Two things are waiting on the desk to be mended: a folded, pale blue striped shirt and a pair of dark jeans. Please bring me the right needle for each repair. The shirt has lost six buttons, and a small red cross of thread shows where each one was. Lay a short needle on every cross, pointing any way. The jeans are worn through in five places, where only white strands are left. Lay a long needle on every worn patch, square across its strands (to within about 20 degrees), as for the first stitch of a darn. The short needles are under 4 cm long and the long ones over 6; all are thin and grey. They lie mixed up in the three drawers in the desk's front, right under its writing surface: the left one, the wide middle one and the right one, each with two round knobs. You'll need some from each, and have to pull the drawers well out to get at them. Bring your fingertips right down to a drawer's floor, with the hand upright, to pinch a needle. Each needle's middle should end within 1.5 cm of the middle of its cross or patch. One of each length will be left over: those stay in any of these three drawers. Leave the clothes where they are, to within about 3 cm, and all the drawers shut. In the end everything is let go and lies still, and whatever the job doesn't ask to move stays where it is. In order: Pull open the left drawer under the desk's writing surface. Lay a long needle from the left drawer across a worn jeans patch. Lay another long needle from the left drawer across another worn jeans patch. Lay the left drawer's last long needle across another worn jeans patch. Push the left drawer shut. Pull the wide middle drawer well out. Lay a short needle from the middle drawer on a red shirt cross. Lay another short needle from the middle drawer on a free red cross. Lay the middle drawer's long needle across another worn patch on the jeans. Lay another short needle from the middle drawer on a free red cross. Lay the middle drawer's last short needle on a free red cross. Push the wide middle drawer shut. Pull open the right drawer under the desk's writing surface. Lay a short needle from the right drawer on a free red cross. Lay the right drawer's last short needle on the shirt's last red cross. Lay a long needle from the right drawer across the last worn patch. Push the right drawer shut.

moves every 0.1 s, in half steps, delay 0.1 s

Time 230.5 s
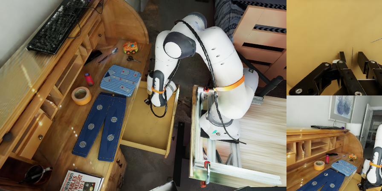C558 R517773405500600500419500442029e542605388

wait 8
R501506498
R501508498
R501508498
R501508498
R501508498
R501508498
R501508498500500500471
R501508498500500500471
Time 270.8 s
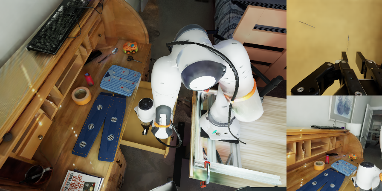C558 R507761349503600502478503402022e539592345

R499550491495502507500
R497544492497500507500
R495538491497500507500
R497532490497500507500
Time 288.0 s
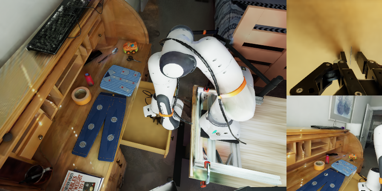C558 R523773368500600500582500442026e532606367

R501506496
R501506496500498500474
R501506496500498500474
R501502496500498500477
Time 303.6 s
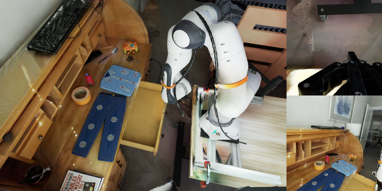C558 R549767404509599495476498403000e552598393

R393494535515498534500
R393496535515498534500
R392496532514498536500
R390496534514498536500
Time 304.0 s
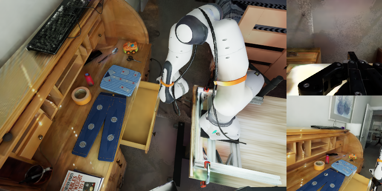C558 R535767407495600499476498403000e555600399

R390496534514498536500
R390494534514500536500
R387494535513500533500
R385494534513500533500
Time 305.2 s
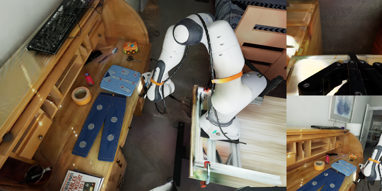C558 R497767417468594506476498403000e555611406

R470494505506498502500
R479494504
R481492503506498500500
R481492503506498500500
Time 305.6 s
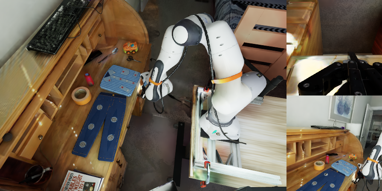C558 R496767418468594506476498403000e554611406

R510486497506498500500
R538478491506498502500
R556462511510500496500
R574446530515502489500
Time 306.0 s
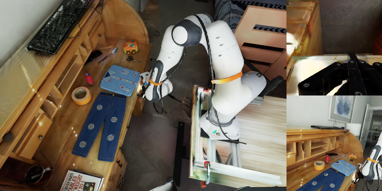C558 R496767418468594507475499403000e554610405

R578436553516502483500
R575430566517502479500
R559442545511498483500
R552452547506496485514
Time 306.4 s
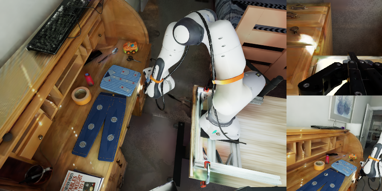C558 R503761429474595514472507404000e554605402

R553464551501494487511
R557476568496494490522
R553484584492492493514
R546488589491490496512
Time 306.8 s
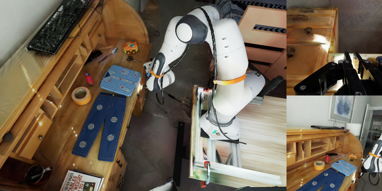C558 R506757438477596514472507404022e558600401

R544492591490490498519
R536496588487490499515
R528500580487490501512
R525506579487488501513
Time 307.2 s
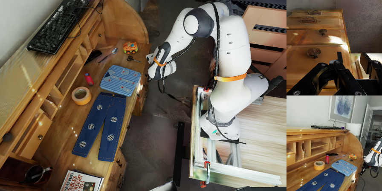C558 R511755453477597508473502404041e568601408

R523512578488488502510
R516516552491490501510
R510526545490488504511
R503534536488488508507
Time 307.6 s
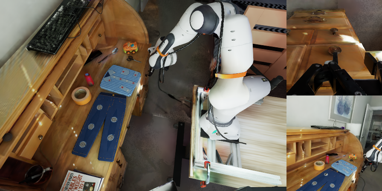C558 R513755465476597503474496404053e575604414

R501538535487488510505
R505532526493490508500
R504536517494490510500
R498538506494488510500
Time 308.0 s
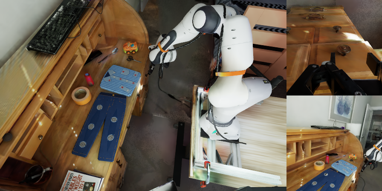C558 R512758471472596498475491404058e580609418

R494538498494488510500
R496536499494488509500
R499532497494490509500
R499530497494490509500
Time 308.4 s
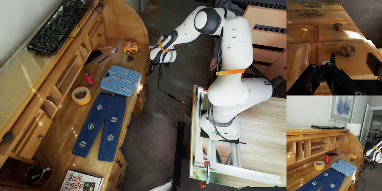C558 R511761472467594495477487403058e583614422

R500528496494490509500
R500528496495490507500
R501522492498490506500
R504518491499490504500
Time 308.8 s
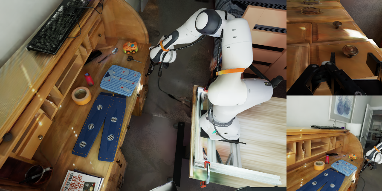C558 R510764473464593493478484404058e586618424

R504512489499490502500
R505510487499490502500
R508508486500490500500
R508508486500490500500
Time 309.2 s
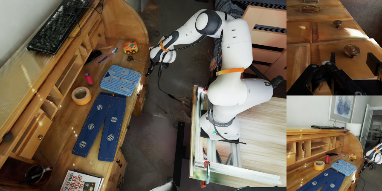C558 R509764473463593492479484404058e586620424

R510508487500492500500
R506506490
R506502491
R503500493
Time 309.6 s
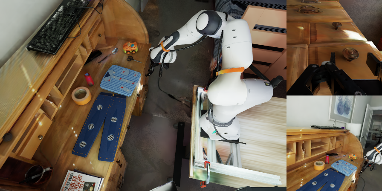C558 R510766472463593491483484403058e587620425

R502498494
R501496496
R501496498
R503496499
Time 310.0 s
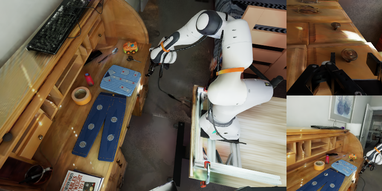C558 R510766472463592491483483403058e587620425

R503496499
R502496501
R502496501
R502496501
R502496501
R502496501
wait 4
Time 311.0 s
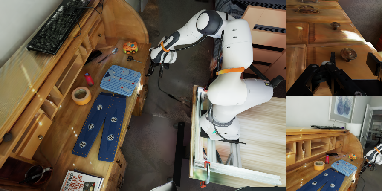C558 R510765471463593491483484403058e587620425

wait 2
R496514500
R489528500
R483540500
R477552499
R473554502502502501492
R471554508502502501492
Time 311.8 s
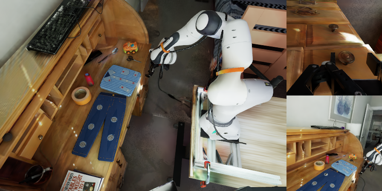C558 R510768469464593490484483403056e587621425

R475544514502502501494
R480534518
R482526519502502501460
R484522517502502501460
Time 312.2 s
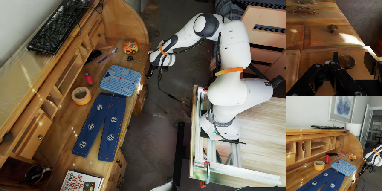C558 R508771469464593489484482403049e585624426

R486520514502502501460
R486520507502502501461
R488514502500502500467e490514503
R488514502500502500466
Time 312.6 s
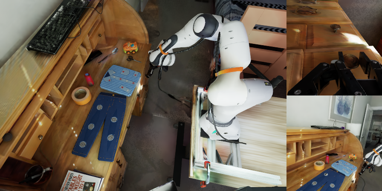C558 R508771470464593490483483403034e585625426

R488514502500502500466
R488514502
R488514502
R488514502
R488514502
R500514500
R510514497
R533514492
R557514486501502498490
R584514479500502496490
R610512473499500493490
R631512468497500492490
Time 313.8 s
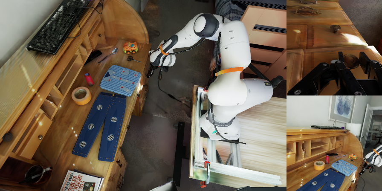C558 R511771470463593491482484403034e587624426

R645512465497500490490
R650512463497500490490
R650512463498498488490
R649512462498498488490
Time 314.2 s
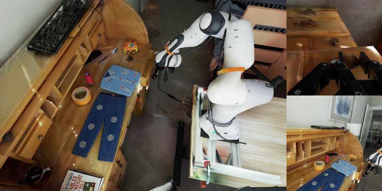C558 R524771467465593490482483403034e594620426

R648512464498498488490
R646512463498498488490
R646512463498498488490
R646512463498498488490
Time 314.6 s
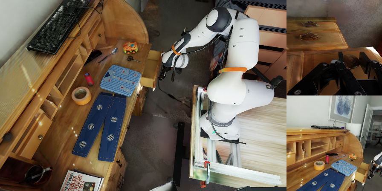C558 R536771464468594489481482403034e599617425

R646512463500498489490
R644512463500498489490
R643512465500498489490
R641512464499498491490
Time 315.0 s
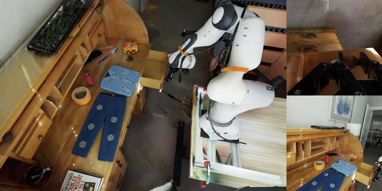C558 R552771460471595488480482404034e606613423

R641512466499498491490
R639512465501498492490
R639512465501498492490
R625512468500498494490
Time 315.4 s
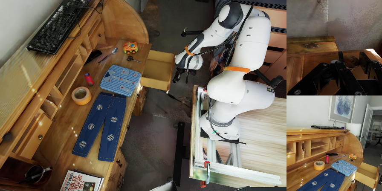C558 R564771457474596488480482404034e611610421

R613512472
R601512474
R594510475
R575510480
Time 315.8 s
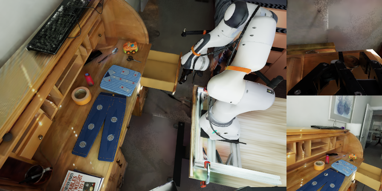C558 R577771454475596487480482404034e617608419

R559510482
R544510487
R537510489
R520510493503498499516
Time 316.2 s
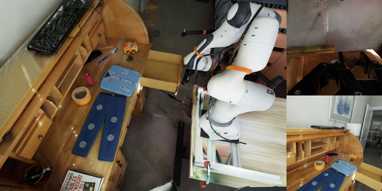C558 R580771454476596487480482404034e619608419

R503510497503498499516
R503508497503498499516
R499504497500498500510
R510458502501498498500
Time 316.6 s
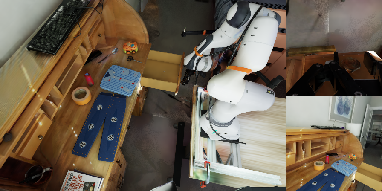C558 R580772453476596488479483404050e619608418

R523414507
R519372507505500493492
R510340497507500488492
R492330488509502484488
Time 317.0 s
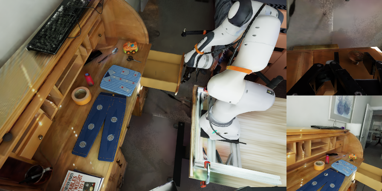C558 R581763460478597493479488403042e616601414

R474334479507502481493
R456374480504502484493
R444414484503502488500
R435452491500502494500
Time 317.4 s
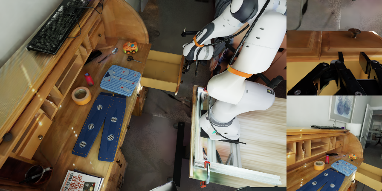C558 R575745463483599499478495403034e610588406

R434480497
R436494503498502499500
R438498516
R435502522500504500500
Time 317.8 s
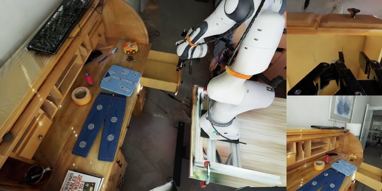C558 R562741464484599501478498402033e601585404

R431506526
R453510516
R457510515498502499494
R464510514498502499494
